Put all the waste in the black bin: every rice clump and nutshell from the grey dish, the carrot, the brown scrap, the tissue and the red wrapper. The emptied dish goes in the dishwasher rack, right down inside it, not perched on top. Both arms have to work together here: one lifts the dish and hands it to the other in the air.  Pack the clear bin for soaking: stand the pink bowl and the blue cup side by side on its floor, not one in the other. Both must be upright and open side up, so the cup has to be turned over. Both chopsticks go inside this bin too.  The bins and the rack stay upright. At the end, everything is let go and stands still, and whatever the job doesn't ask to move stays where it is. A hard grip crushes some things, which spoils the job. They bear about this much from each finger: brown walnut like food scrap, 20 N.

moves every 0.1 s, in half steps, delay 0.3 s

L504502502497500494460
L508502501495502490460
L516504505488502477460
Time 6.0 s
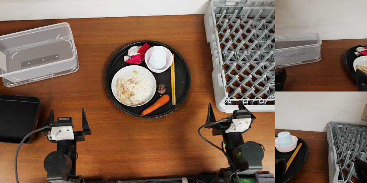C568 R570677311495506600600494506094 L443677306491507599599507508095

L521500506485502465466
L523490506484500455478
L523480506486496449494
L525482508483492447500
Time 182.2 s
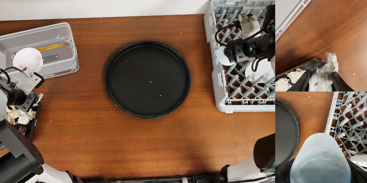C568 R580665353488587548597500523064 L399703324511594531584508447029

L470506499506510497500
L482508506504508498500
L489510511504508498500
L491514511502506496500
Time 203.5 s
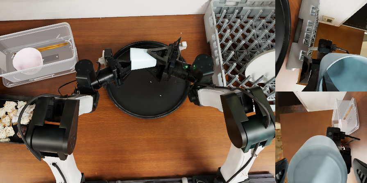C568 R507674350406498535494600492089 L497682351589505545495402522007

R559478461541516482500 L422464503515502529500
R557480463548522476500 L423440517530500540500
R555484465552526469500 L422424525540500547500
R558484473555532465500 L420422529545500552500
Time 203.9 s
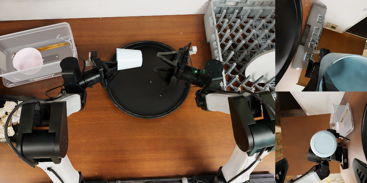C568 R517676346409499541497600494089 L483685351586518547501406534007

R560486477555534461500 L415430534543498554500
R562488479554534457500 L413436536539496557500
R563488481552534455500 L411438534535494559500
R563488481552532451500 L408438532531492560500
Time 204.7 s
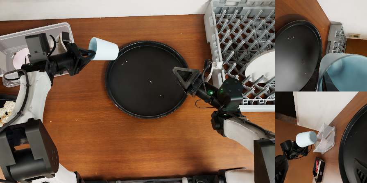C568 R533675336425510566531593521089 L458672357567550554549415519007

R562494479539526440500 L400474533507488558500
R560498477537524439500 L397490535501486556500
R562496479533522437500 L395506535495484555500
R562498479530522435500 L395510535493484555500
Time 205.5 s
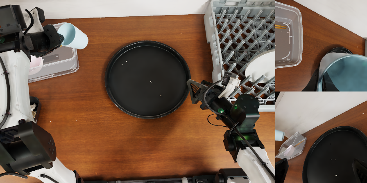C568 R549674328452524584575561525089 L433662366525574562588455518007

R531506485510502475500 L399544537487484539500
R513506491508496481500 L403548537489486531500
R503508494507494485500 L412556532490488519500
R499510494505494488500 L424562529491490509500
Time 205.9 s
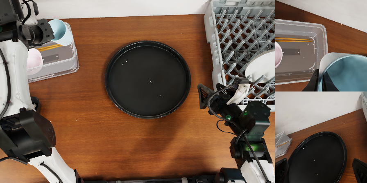C568 R559673325463526589585547521089 L420666373502580560595480523007

R497510492505494488500 L445574519488492501500
R497508492505494490500 L463582515488494497500
R497508494505494490500 L477588510486494495500
R497508494505494490500 L482592506483494493500
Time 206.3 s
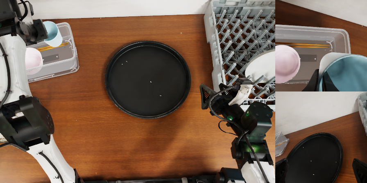C568 R559673325464526590586546521089 L410675377494583555596489527007

R497508494505494490500 L484596499481494492500
R497508494505494490500 L486578497485494493500
R497506494505494490500 L486570495487492493500
R497506494505494490500 L486562495489492493500
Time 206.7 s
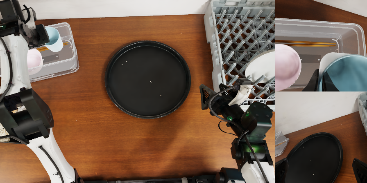C568 R559673325464526590586546521089 L409687379496587550596490527007

R498502496505494490500 L487566493487492493500
R498502496505494492500 L487566491485492493500
R498502496503494492500 L487562491487492493500
R498502496503494494500 L487554493490492495500
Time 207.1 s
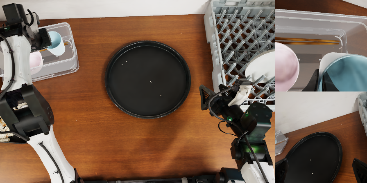C568 R559674324464526589587544522089 L409692379496588547596490527007

R500502496503496494500 L487550491490492495500
R500502496503496494500 L487552491490492495500
R500502496503496494500 L489550491490492495500
R500502496503496494500 L489550491490492495500
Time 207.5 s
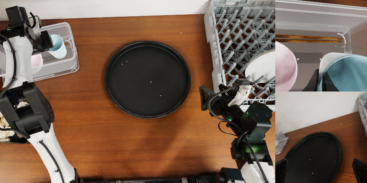C568 R559674324464526589587544523089 L409696379497589545596490527007

R500502496503496494500 L489550491490492495500
R500502496503496494500 L489546493490492495500
R498502496503496494500 L489544493492492495500
L489538493492492495500
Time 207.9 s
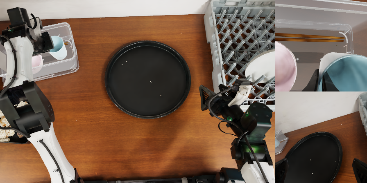C568 R559674324463526589587543523089 L409699379497590543596490527007

L489532493494492495500
L489530493494492495500
L489532493494492495500
L489530493494492495500
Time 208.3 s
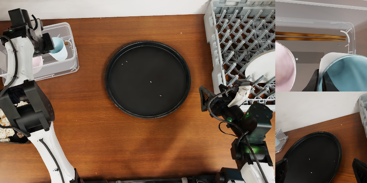C568 R559674324463526589588541524089 L409700379497591542596490528007

L489530493494492495500
L489530493494492495500
L489530493494492495500
L489530493494492495500
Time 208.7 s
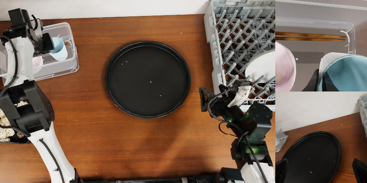C568 R559674324463526589588541525089 L409700379497591542596490528007

L489526493494494495500
L492516495496494496500
L498504498
hold
hold
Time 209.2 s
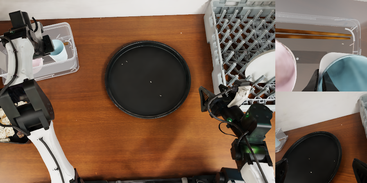C568 R559674324463526589588541525089 L408704378498592540595489529007

L500500500500496498530
L500500500500496498530
L500500500500498498517
hold
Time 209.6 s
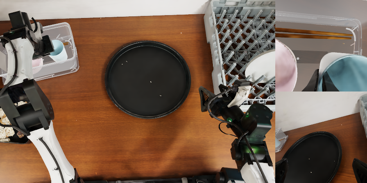C568 R559674324463526589588541525089 L408704378498592540595489530027

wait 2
L500492500
L500484500502498500500
L498460502508498501500
L498438500510498503500
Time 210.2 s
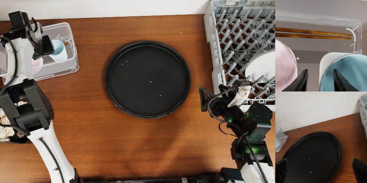C568 R559674324463526589588541525089 L408704378498592539595489530036

L501418490512500505500
L506396479515500507500
L519380464517500509500
L530382453515500511500
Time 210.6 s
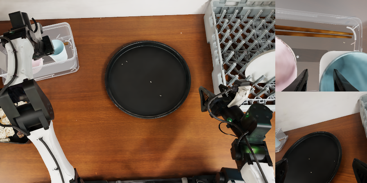C568 R559674324463526589588541525089 L408702377498592539595489530036

L549388440516500517500
L565394434518500521500
L571400438518502521500
L563406444518502519500
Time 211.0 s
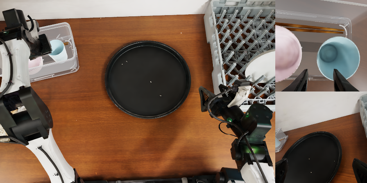C568 R559674324463526589588541525089 L410690370495590543595491531036

L544422454514498517500
L535438459511496515500
L522458472509496511500
L514468481507498507500
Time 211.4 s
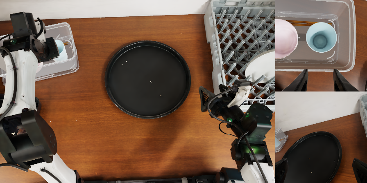C568 R559674324463526589588541525089 L421677361488586550596497528036

L507472491506498505500
L507476493506500503500
L509476493506500503500
L509476493506500503500
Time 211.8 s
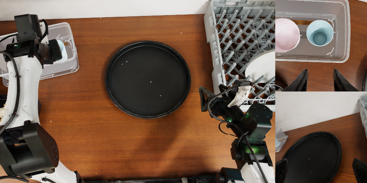C568 R559674324463526589588541525089 L423675358485585550596500529036

L509476493506500503500
L509476493506500503500
L509476493506502503500
L508476495506502503500
L504482498
L504490498
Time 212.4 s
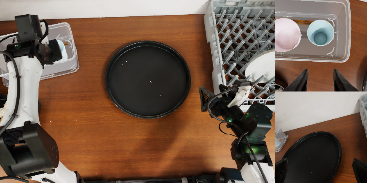C568 R559674324463526589588541525089 L423674357484585551596500529036

L504492500
L504492500
L504492500
L504492500
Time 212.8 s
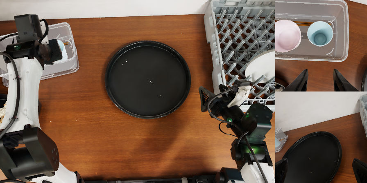C568 R559674324463526589588541525089 L424673357484584552596501529036

L504492500
L504492500
L502492500
L502492498
L500494498
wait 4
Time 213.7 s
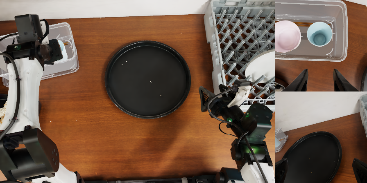C568 R559674324463526589588541525089 L424672357484584552596501529036

hold
hold
hold
hold
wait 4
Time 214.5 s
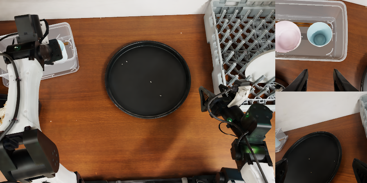C568 R559674324463526589588541525089 L424672357484583553596501529036

hold
hold
hold
hold
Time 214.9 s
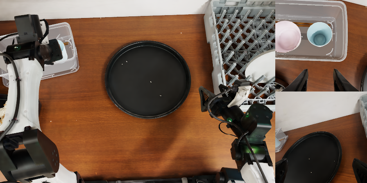C568 R559674324463526589588541525089 L424672357484583553596501529036

done
